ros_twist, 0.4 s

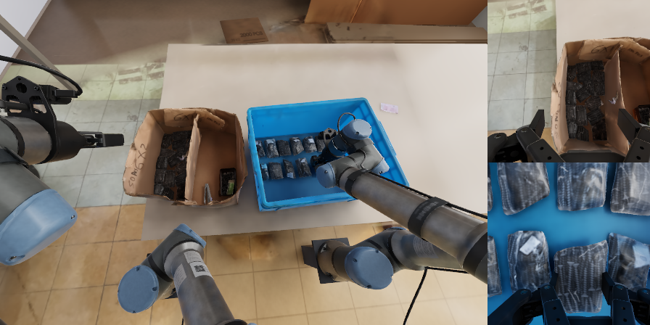R 418 -360 45, 0 0 -100, 9 -100 0, 51. L 374 390 423, 54 0 -84, -5 -100 -2, 88. Camera 117 64 831, 39 -7 -92, -7 -100 4

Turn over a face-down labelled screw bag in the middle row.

right_twist: {linear: {x: 0.015, y: 0.057, z: 0.232}, angular: {x: 0.00, y: 0.01, z: -0.28}}
right_gripper: {position: 0.010}
left_twist: {linear: {x: 0.023, y: -0.250, z: -0.023}, angular: {x: -0.07, y: -0.46, z: -0.52}}
left_gripper: {position: 0.074}
